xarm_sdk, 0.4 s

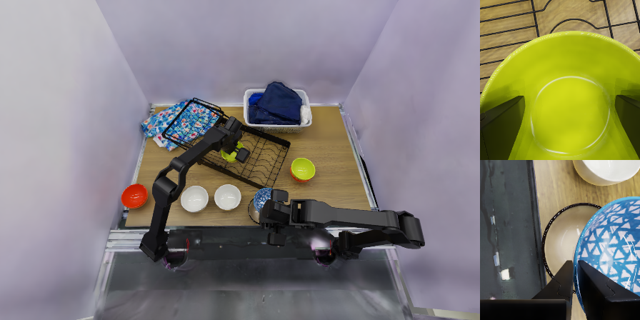R 98 -66 149, 28 35 -89, 96 -12 26, 2. L 421 69 100, 32 -23 -92, -58 -81 0, 71. Camera -122 50 957, 50 -1 -87, -1 -100 1
right.set_servo_cartesian([98.5, -65.6, 148.8, 164.0, -21.8, 89.1])
right.set_gripper_position(22)
left.set_servo_cartesian([420.7, 68.7, 100.2, -179.8, -23.4, -35.7])
left.set_gripper_position(702)

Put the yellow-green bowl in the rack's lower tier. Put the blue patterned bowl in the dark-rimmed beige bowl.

right.set_servo_cartesian([97.8, -63.1, 143.2, 164.1, -21.9, 89.2])
right.set_gripper_position(0)
left.set_servo_cartesian([423.2, 66.3, 96.1, -179.7, -23.5, -35.7])
left.set_gripper_position(850)
